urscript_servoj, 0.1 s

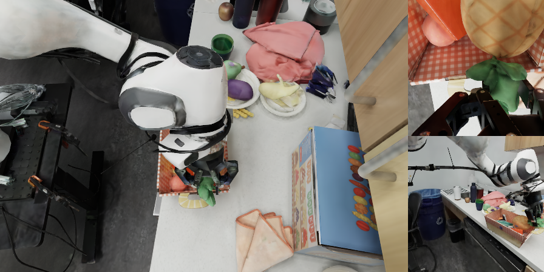R joints -1 32 -15 -89 -12 127 91, 691 -232 124, 4 -32 -95, 99 -10 8, 40. Camera 654 -410 749, 6 45 -89, 100 -8 2
servoj([-0.0224, 0.5584, -0.2665, -1.5587, -0.2158, 2.2124, 1.5800])
rq_move(139)

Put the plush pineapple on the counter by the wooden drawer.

servoj([-0.0247, 0.5531, -0.2614, -1.5636, -0.2116, 2.2013, 1.5705])
rq_move(254)
